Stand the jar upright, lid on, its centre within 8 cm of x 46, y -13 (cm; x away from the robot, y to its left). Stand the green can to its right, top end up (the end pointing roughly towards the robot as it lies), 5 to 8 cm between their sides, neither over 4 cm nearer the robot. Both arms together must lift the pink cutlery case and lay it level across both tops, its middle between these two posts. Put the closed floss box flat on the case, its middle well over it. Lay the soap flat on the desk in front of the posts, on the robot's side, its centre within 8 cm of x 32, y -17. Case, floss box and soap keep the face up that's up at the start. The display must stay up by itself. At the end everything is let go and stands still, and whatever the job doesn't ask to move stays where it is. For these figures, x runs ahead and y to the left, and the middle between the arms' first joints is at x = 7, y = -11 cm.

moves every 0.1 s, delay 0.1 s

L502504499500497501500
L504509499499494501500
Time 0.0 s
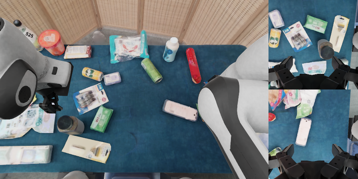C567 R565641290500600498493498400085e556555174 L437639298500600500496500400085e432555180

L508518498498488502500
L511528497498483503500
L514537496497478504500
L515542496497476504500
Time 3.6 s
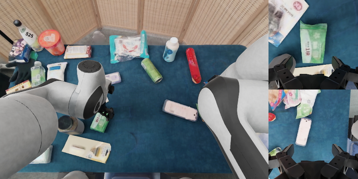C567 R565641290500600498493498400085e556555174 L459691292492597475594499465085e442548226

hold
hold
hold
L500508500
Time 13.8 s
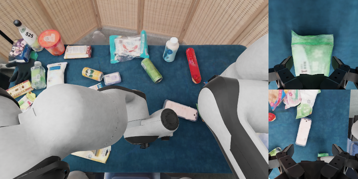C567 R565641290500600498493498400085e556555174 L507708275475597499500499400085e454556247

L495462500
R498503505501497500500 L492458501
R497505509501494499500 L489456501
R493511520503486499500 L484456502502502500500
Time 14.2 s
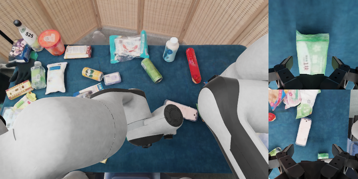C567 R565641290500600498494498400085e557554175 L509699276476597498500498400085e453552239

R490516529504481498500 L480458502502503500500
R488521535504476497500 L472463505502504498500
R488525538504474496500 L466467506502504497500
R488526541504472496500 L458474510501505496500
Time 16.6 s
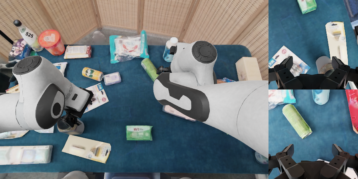C567 R542676339493595529600508498085e556550230 L446668290517598488461495408085e429551192

R485525522506472497500 L462486481500508491500
R489519517504480498500 L475489485500506494500
R491518517504482498500 L478489488500506495500
R493516516504483498500 L480490489500506495500
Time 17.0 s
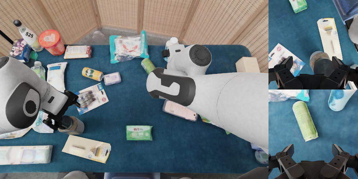C567 R537682342488594530597506522085e554552237 L437666286523596485456497410085e427552188

R493515515504483498500 L480490490500506495500
R493516515504484498500 L481491491501504496500
R493515514504485498500 L484492492501504496500
R494514513504487499500 L488493492501503497500
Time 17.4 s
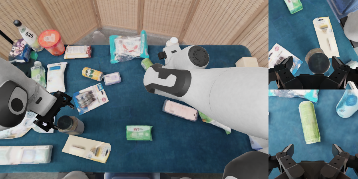C567 R535685345484594531593503538085e553554242 L431664284526595483452498412085e427552187

R494513513504489499500 L491493493501503498500
R497510511503492499500 L494494494501503498500
R497509510502494499500 L494494494501503498500
R497508509502494499500 L492494493501503498500
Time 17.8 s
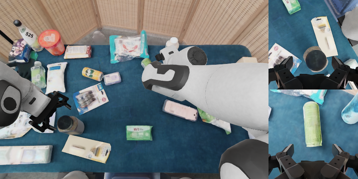C567 R534687346482593531589502546085e554555245 L430663284528594483451498413085e427553187

R497508509503494500500 L490494493500503498500
R498507508502495500500 L492494493
R499506507502497500500 L494495495
R500505507 L497496495
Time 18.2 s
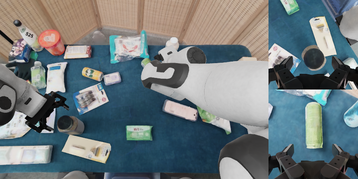C567 R533688347481593531586501550085e554556246 L428662283529594482450499414085e427553187

R500504506 L498497495
R500504506 L498498495
R500504506 L498498496
R500504505 L498498496
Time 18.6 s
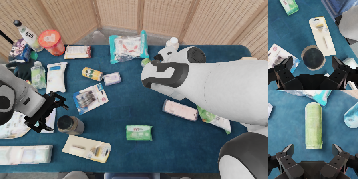C567 R533689348481593532586500551085e554556247 L427662283529594481449499414085e427553186

R500503504 L499498497
R500502502 L500498498
L501499499
hold
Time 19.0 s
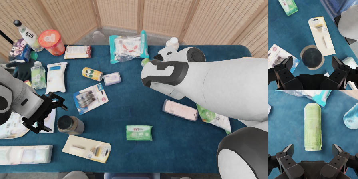C567 R533690349481593532586500551085e554557248 L427661282529594482448499414085e427553185

L502501499
L501502499
L501502499
L501502499
L501502499
hold
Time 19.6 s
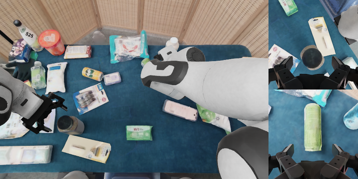C567 R533690349481593532586500551085e554557248 L427661282529594482448499414085e427553185

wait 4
R498507503 L500509501
R495516507 L501518501
R493526511500499500500 L501528501
R492533514 L501532501
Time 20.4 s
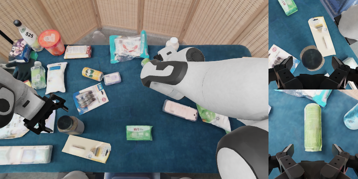C567 R532691349481593532586500551085e554558250 L427664282529594482448500414085e427553186

R493535516 L500533502
R495530515 L500527503
R495526514 L499522504
R496521513 L500518505
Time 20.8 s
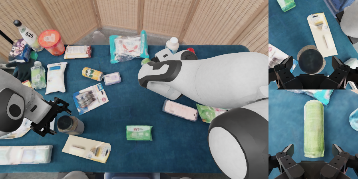C567 R531699351481593532586500552085e554562257 L427672281527595482448499415085e427552189

R496518511 L500516505
R496516510 L501515505
R497513508 L502512505
R497513508 L503512505500499497500
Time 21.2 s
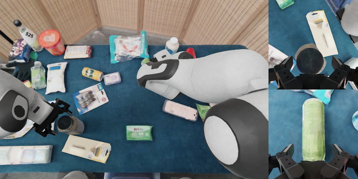C567 R530703353481593532586500552085e554565261 L427675281527595482448498415085e427551192

R497513508 L503512505500499497500
R497514508 L503513505500499497500
R498512507 L504511505500499497500
R498510506 L505508506500499497500
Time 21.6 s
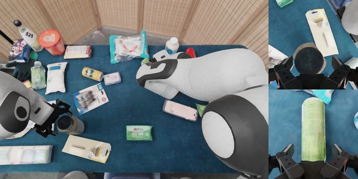C567 R529705354481593532586500551085e554566262 L426677281527595482448498415085e427550194

R499507505 L505506506500499497500
R499505505 L505504506500499497500
R499505505 L504504506500499497500
R499505504 L504504506500499497500
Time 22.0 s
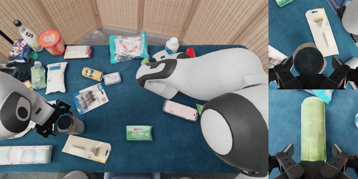C567 R529705354481593532586500551085e554567263 L427678281527595482448499414085e427550195

R499505504 L503504505
R499504503 L502503504
R500502502 L500501503
R500501501 L499499503
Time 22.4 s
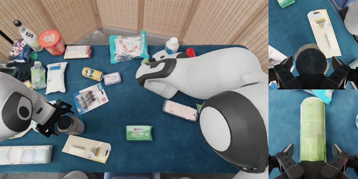C567 R529707355480593532586500552085e554568264 L428679281529594482449500414085e426549197

L499497503
L499497502
hold
hold
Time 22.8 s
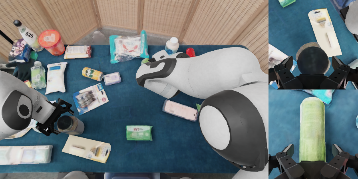C567 R529707356480593532585500552085e555569265 L427679283529594483449500414085e426549198

L501499498
L501500498
L501500498
L501500498
L501500498
L501500498
hold
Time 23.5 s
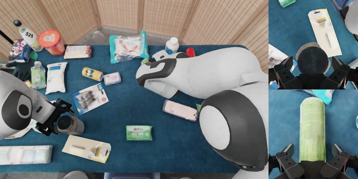C567 R529707356480593532585500552085e555569265 L427679282529594482449500414085e426549198

hold
hold
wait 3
R500499499500500500460 L500499499500500500460
R500499499500500500460 L500499499500500500460
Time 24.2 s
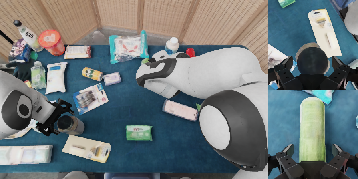C567 R529707356480593532585500552082e555569265 L428679282529594482449499414081e426549198

R500499499500500500460 L500499500500500500460
R500499499500500500460 L500499500501500500460
R500499499500500500460 L500499500501500500460
R500499499500500500460 L500500500501500500460
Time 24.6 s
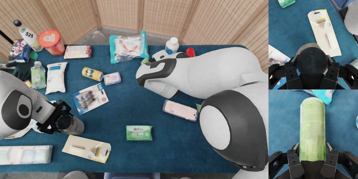C567 R529707356480593532585500552051e555569265 L428679282529594482449499414057e426549198

R500499498500500500460 L500500500501500500460
R501499498500500500460 L500500500501500500460
R501499499500500500460
R501499499
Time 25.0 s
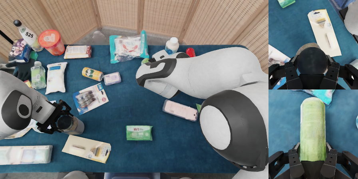C567 R529707356480593532585500552051e555569265 L428679282529594482449499414057e426549198

R500499499
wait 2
R500490499 L499495500
R500481499 L499491501
R500466497496503501490 L499487501
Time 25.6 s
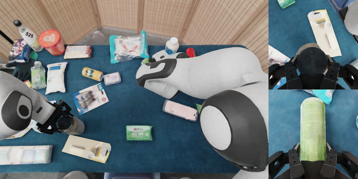C567 R529706355480593532585500552051e554567263 L428679282530594482448500414057e426549197

R499453495493506503490 L498484501
R498456495493506503490 L498485500
R495460491490509505490 L501480502
R494468487487512506490 L505475504498497501490
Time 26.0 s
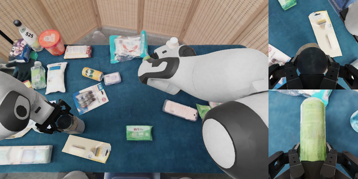C567 R529696354479594527588506546051e553562257 L429676282530594484448502415057e426550194

R494476484483515507490 L508471507498496501490
R495480485482516508490 L510467509498495502490
R494482487481517509490 L518473514498494501490
R493483490482517509490 L525480517498492501490
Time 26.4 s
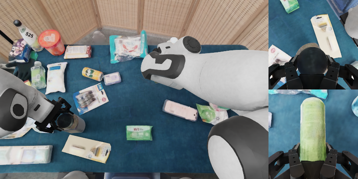C567 R528692347476596513594520529051e553559252 L431670283530594485451502413057e426551190

R491483493482517509490 L531487520498491501490
R490484494482517510490 L534491521497491501490
R489484494482517510490 L534494524498491501490
R489484494482517511490 L534496526498491501490
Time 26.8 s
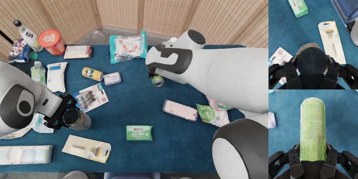C567 R528690342470595500595530508051e554558250 L441668287532594487458502409057e426551190

R489483495482518512490 L533498527498491501490
R489483495482518512490 L533499528498490502490
R489483496482518512490 L534500528497490502490
R488483496482518512490 L535500529497491502490
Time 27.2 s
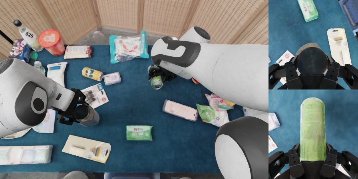C567 R527688337461592489592537484051e555558250 L450668292533594490466502406057e426550194

R487483497482518512490 L535500529497491501490
R487484497482518513490 L536500529498491501490
R487484498482517513490 L536500529498490501490
R487485498481517513490 L537501529498490501490
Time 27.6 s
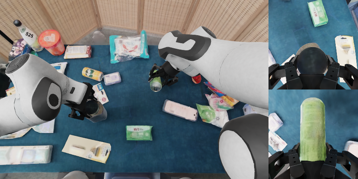C567 R525686331451585480583539460051e557558251 L459668297534594492473502404057e427549199

R487486499481518513490 L538501529498491501490
R487486500481518513490 L539501529498491501490
R487487500482518513490 L540501529498491501490
R487486500482518513490 L540501529498491501490
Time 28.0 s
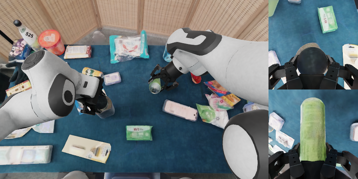C567 R524684327440576475570536439051e559558251 L469668302534594495482502402057e429548205

R487486499482518513490 L541502529498491500490
R488485498482518513490 L541502529498490500490
R488485496482518513490 L540504528498491500490
R489485495482518513490 L538506527498491500490
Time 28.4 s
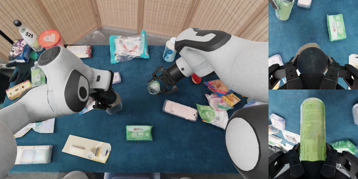C567 R522682324429565474555528421051e561559252 L478668308534594498490502401057e432547212

R489485495482518513490 L537508526498492500490
R489484495482518514490 L537508525498492500490
R489484495482519514490 L530511520498494500490
R490484495483519514490 L523513516498496500490
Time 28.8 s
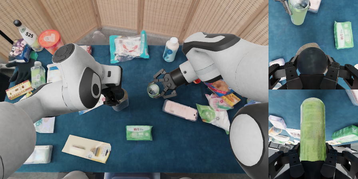C567 R521680319419554476537515408051e563559253 L485670312534594500496501400057e435547218

R490487496483518513490 L516514512498497500490
R491489496484518513490 L513515511
R492494501489513510490 L512511510
R493498505494509508490 L513508509
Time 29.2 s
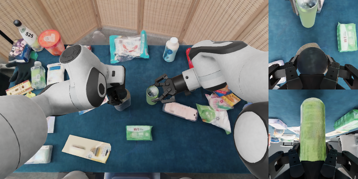C567 R519681315412544482520501402051e564559253 L486674313534594499499500400057e437547222

R494499509498505507490 L513505509
R494499512500504506490 L513503509
R495499513501503506490 L513503509
R495500514501503506490 L512504508
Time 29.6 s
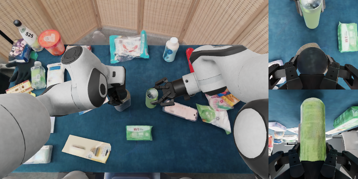C567 R519683313411542483518497402051e564560254 L486675313534594499499500400057e437547223

R496501514502502505490 L512505508
R496501515503502505490 L512505508
R496498516503502505490 L512504508
R496496517504502505490 L512503508
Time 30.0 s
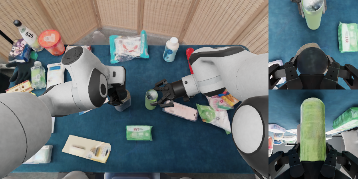C567 R519685312410541482517495402051e565561255 L486676313534594499500499400057e438547224

R497495518504502505490 L512502508
R497494518504502505490 L512502508
R497494518504502505490 L511502507
R497495515504501504490 L508502505
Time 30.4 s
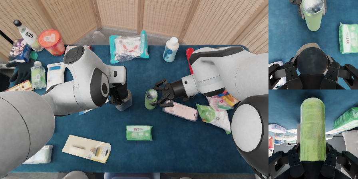C567 R518685314410540485516497401051e565562256 L488676314534594499499500400057e438547226

R498496510502500503490 L504502503
R498497505
R498499501
L498498499
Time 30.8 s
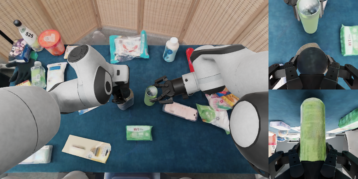C567 R518684317409538486515500401051e565562257 L490677315534594499499499400057e439548228

R499500498 L498498499
R499500498 L498498499
L498498499
L498498499
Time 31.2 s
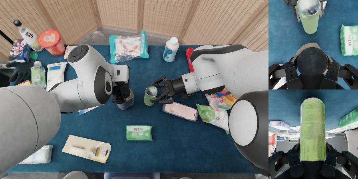C567 R518684317409538485516499401051e565563257 L490677315534594499499499400057e439548228

L498498499
L498498499
L498498499
L498498499
L498498499
L498499498
L498500498
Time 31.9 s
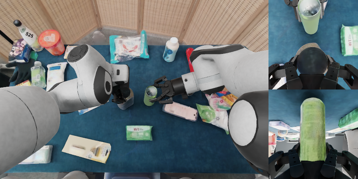C567 R518684317409538485516499401051e565563257 L490676316534594499499500400057e439547227

L498501497
L499501497
L499501497
hold
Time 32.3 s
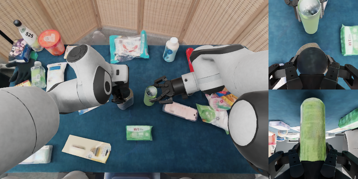C567 R518684317409538485516499401051e565563257 L489676315534594499499500400057e439547227

hold
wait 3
R500502499 L500504500
R500506499 L500508500
R500507499 L500510500
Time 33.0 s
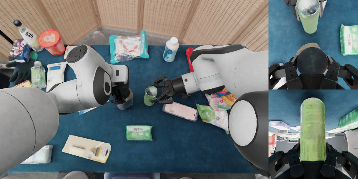C567 R518684317409538485516499401051e565563257 L489677315534594499499499400057e439547227

R500509500 L501510501
R500508500501500500534 L501509503500500500528
R500508501501500500534 L501508505501500500528
R500508501501500500534 L502507505501500500528
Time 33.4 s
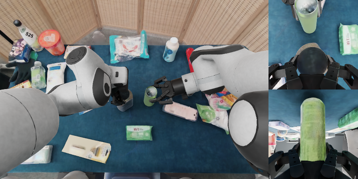C567 R518684317409538485516499401058e565563257 L489677314535594499498499400065e439547227

R500508501501500500527 L502508505500499501520
R500508501501500500518 L502508504500499501512
R500508501501500500509 L502508503
R500508501 L502508502
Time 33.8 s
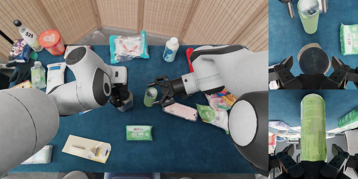C567 R518684317409538485516499401085e565563258 L489678315535594500499500400085e439547227

R500508501 L502507501
R500508501 L503505501
R501507501 L503502502
R501504502 L502499502
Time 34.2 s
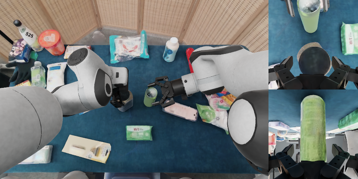C567 R518686316408537485516500401085e565563258 L489680315534594499499500400085e440548229

R500502502 L501498501
R500500503
R500499503
R500490503
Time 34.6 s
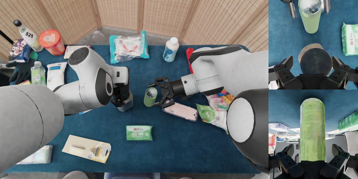C567 R518686316409538486516500401085e565564259 L489679315534594500499500400085e440548229

R500483502
R500469500
R500456498
R500444496
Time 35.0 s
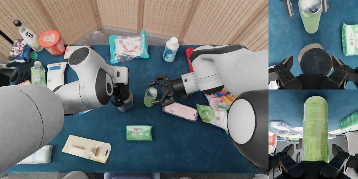C567 R518683319409538486515502401085e565562256 L489679315534594500499500400085e440548229

R500438493
R501449489497499499500
R507456484496500497500 L499490498
R512462480496502496500 L499480498
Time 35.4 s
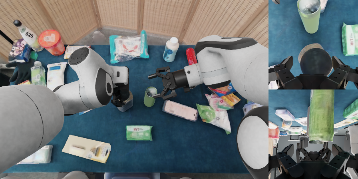C567 R517669321408538488515503401085e564557248 L489679315534594500499500400085e440548228

R522474477496504492500 L504467498500502500500
R530485474496506489500 L508456497500503501500
R530493475496506489500 L508458497500503502500
R530503476496507488500 L519470496500504504500
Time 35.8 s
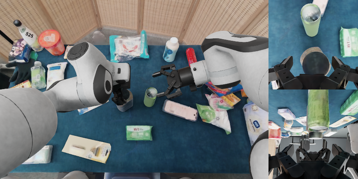C567 R523664319411545491510501401085e564553240 L492670316535594500498500400085e439547224

R530510476496507487500 L529485494500506505500
R531515476496508487500 L539496493500508506500
R524510479496506490500 L532502495499507506500
R525510479496506490500 L534505498499507506500
